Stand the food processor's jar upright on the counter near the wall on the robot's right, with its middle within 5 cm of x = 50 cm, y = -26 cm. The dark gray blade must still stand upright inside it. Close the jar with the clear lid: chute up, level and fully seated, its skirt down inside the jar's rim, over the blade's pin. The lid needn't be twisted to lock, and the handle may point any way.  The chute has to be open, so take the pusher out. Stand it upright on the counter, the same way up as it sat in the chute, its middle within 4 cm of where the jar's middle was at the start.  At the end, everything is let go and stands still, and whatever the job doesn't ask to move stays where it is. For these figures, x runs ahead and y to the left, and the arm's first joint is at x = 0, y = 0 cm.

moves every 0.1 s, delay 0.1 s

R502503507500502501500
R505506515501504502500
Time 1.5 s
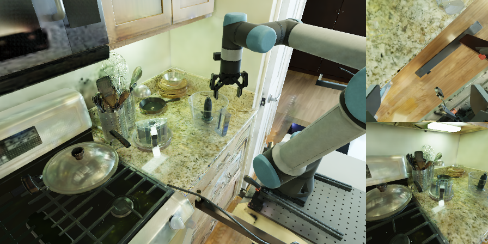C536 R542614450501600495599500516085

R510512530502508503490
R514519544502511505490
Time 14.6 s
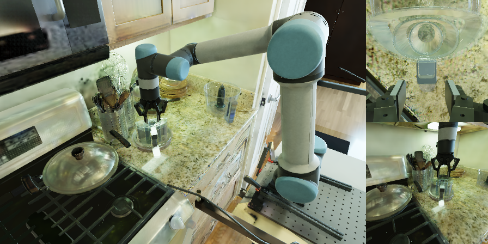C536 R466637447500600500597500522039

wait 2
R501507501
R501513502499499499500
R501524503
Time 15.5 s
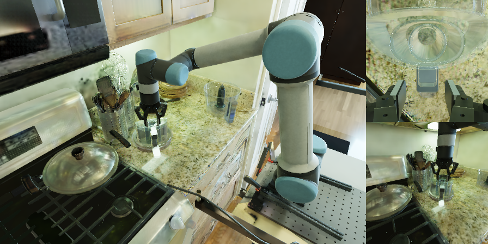C536 R465644448500600500597500524039

R502524501
R502517501
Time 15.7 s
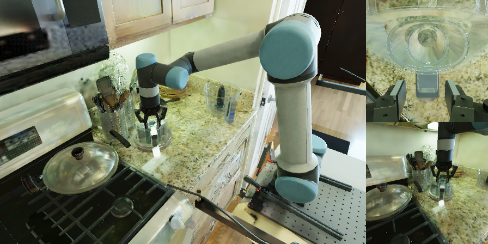C536 R465648448500600500597500525039

R502511501
R502507501
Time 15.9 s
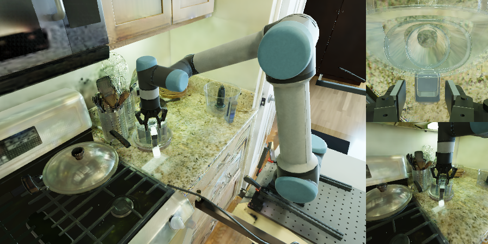C536 R465649448500600500597500525039

R502504500
R502503500
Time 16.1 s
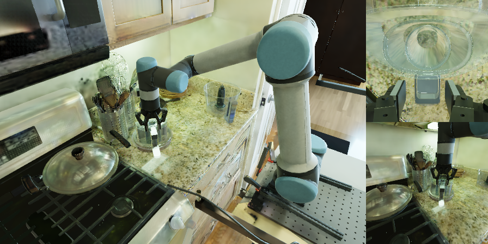C536 R465650448500600500597500525039

R502503500
R502502500
R501502500
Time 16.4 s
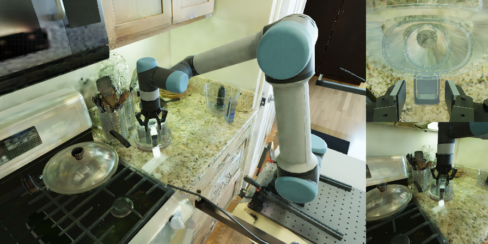C536 R466650448500600500597500525039

hold
hold
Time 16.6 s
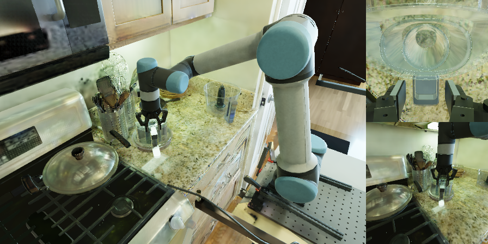C536 R466651448500600499597500524039

hold
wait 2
R500499500501500500461
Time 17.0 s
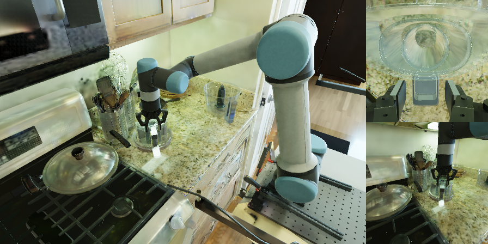C536 R466651448500600499597500524039

R500499500501500500461
R500499500501500500461
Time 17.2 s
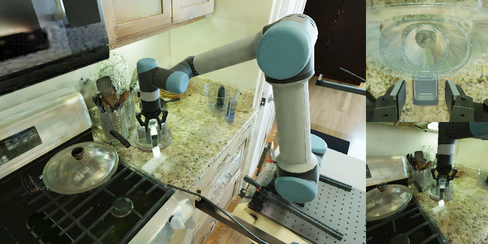C536 R466651448500600499597500524039

hold
R500500500500500500473
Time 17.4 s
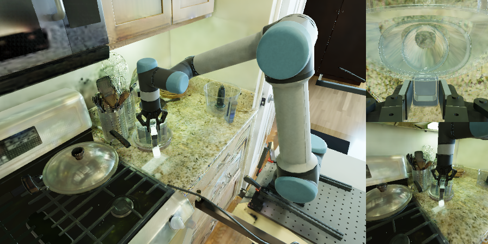C536 R466651448500600500597500524021

R500500499500500500479
R500491500500500500479
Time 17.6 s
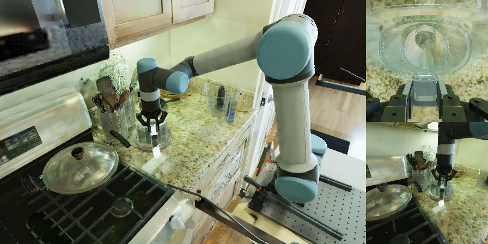C536 R466651448500600500597500524021

R500482500500500500479
R500464500
R499449500
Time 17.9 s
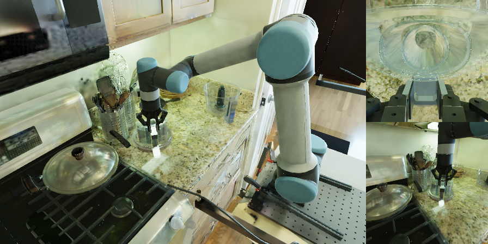C536 R466649448501600500597499524021

R499437500
R499430500
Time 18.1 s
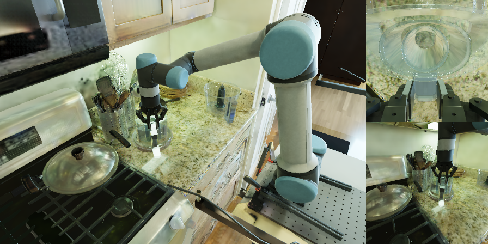C536 R466645448501600500597499524021

R499435500
R500443500
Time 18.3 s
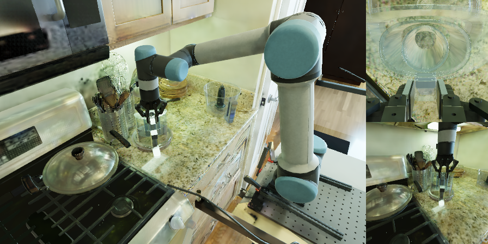C536 R466635448501600500597499524021

R500459500
R500473500
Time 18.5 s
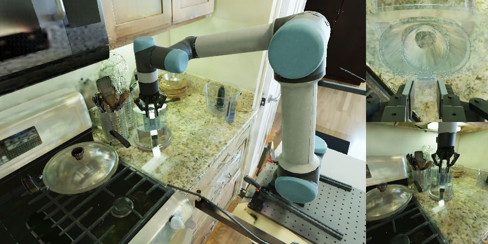C536 R466630448501600500597499524021

R500483500
R500490500
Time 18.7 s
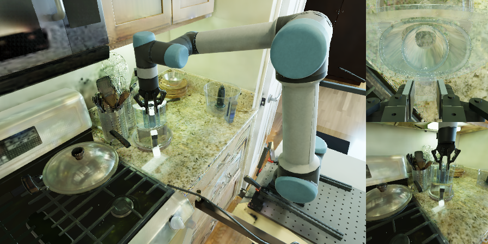C536 R466627448501600500597499524021

R499493500
R499497500
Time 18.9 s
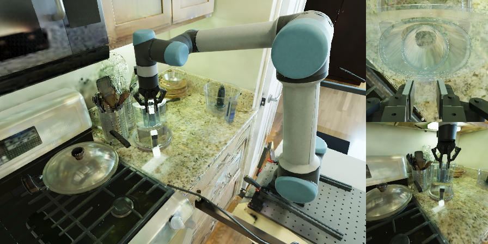C536 R466625448501600500597499524021

hold
hold
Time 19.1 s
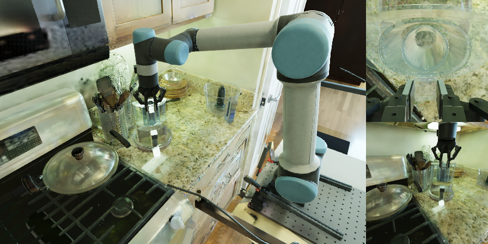C536 R466624448501600500597499524021

R500502500
R500503500
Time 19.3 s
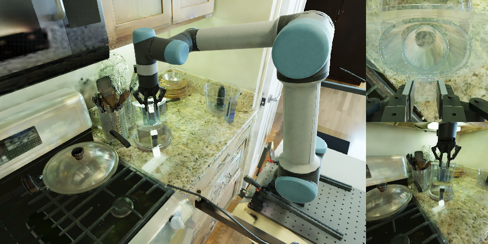C536 R466624448500600500597500524021

R500503500
R500503500
R500502500
hold
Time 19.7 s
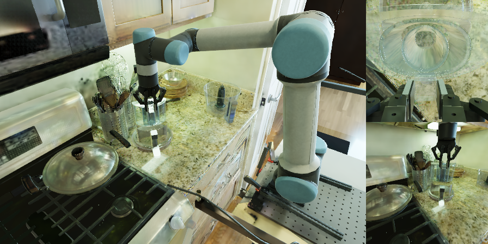C536 R466624448500600500597500524021

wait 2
R508501505500502500490
R515502511500505500490
R530502522500510500490
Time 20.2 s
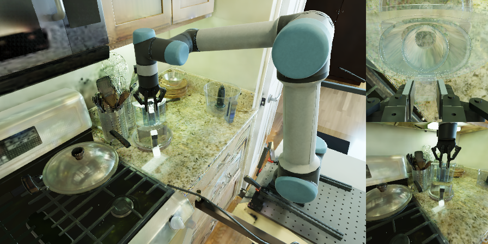C536 R466625448500600500597500524021

R543501532500514500490
R558501544500519501490
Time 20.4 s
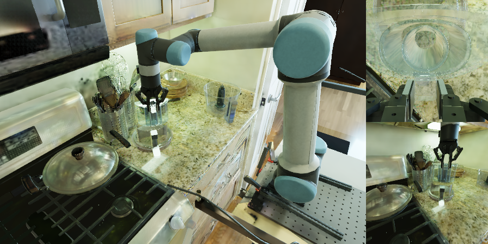C536 R469625450501600500598499521021

R570501552500523501490
R578501557500526501490
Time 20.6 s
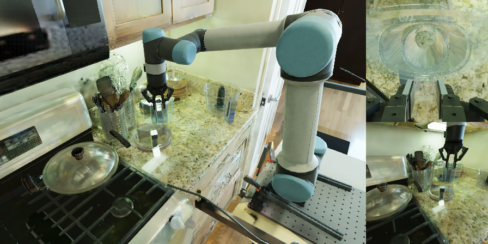C536 R477626456501600500599499512021

R582501560500527500490
R584501561500528500490
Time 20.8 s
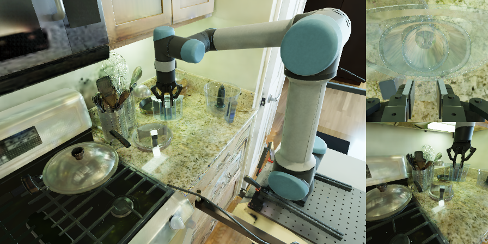C536 R484626461500600500600500503021

R585502562500528500490
R584505561500528500490
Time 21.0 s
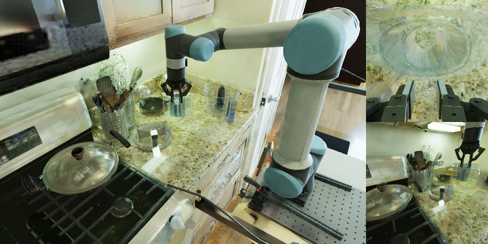C536 R496627470501600499599499489021

R582509560501527500490
R577518555501525500490
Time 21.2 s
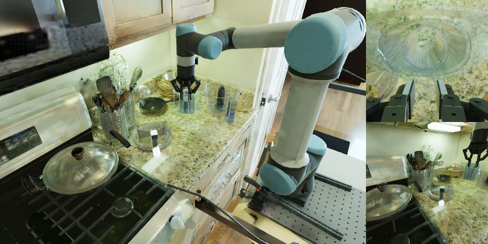C536 R504627476501600499598499481021

R573527552501524500490
R558541541501519500490
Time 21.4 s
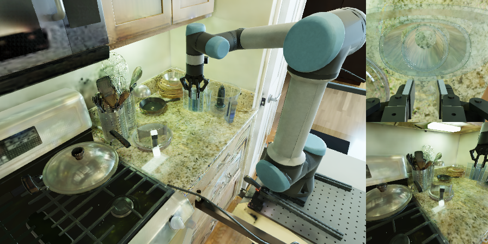C536 R513629483501600499595499470021

R546553532501515500490
R530562521501510500490
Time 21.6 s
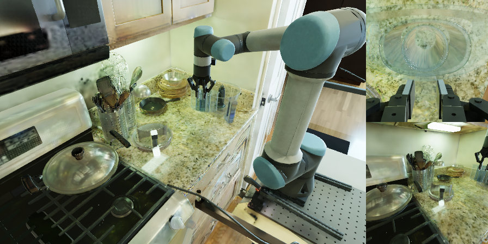C536 R521634488500600500593499462021

R518569513500506500490
R510565507500503500490
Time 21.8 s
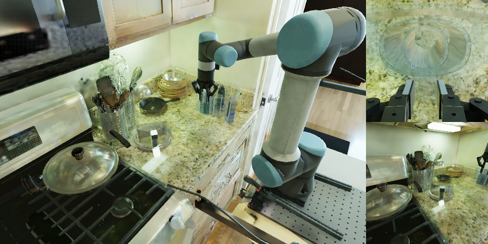C536 R525643491500600500590500457021

R506559503
R504546502
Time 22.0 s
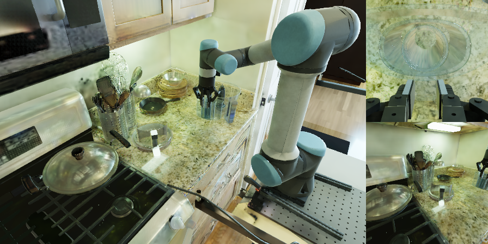C536 R526649492500600500590500457021

R503535501
R502522501
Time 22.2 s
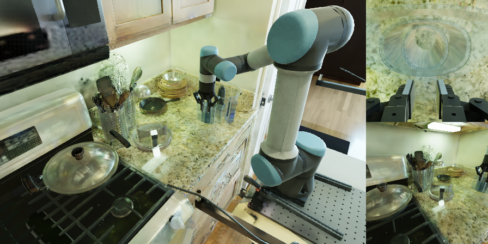C536 R526655492500600500590500456021

R501513501
R501507501500500500519
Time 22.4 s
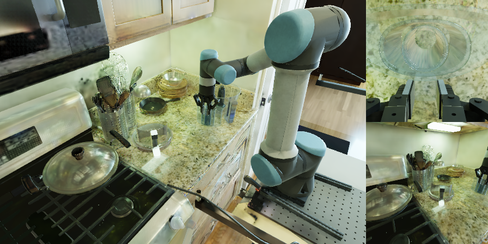C536 R527658492500600500590500456021

R501504501500500500519
R501502501500500500519
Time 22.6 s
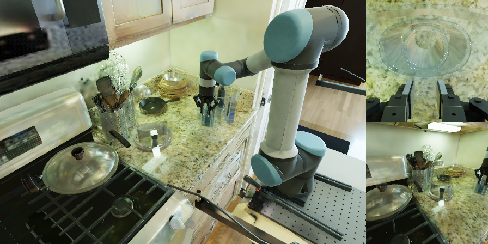C536 R527659492500600500590500456021

R501501501500500500519
R501500501500500500515
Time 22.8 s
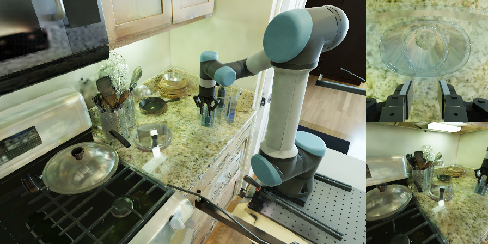C536 R527660492500600500590500456040

hold
hold
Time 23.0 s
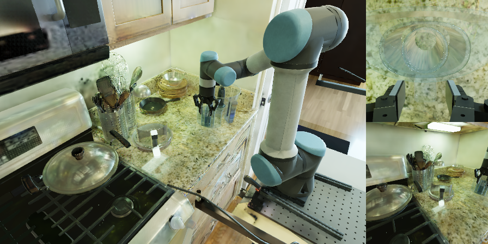C536 R527660492500600500590500456040

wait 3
R500490499
R500481500
R491465497500504500500
R482451494500507500500
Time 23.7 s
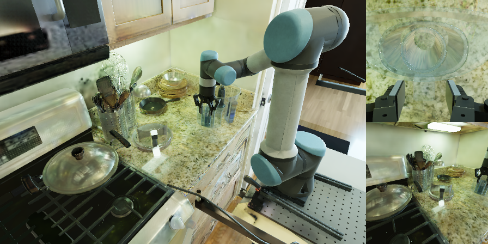C536 R527658492500600499590499456040

R458457484500516500500
R436466476501524500500
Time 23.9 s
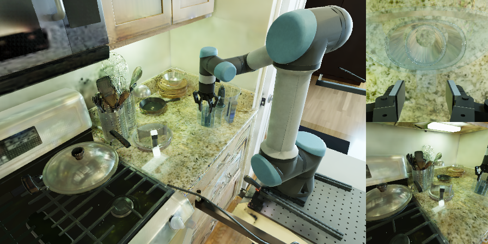C536 R525653492501600499589499454040

R418479468501531500500
R407489463501535500500
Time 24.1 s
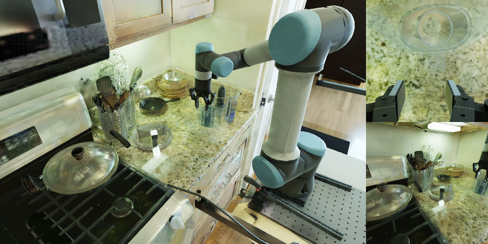C536 R517648488501600499583499444040

R401495461501537500500
R399498459500538500500
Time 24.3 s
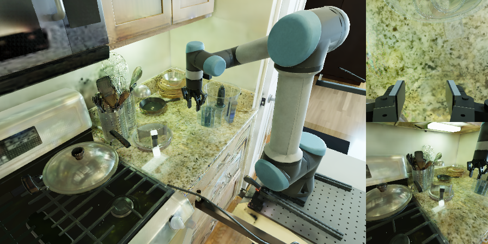C536 R508647485501600500576499435040

R398499459500538500495
R397500458500538500495
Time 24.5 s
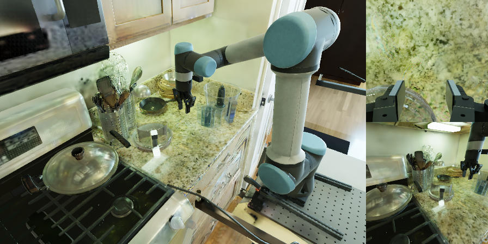C536 R493647480501600500561499421040

R404500461500536500494
R410501463500533500490
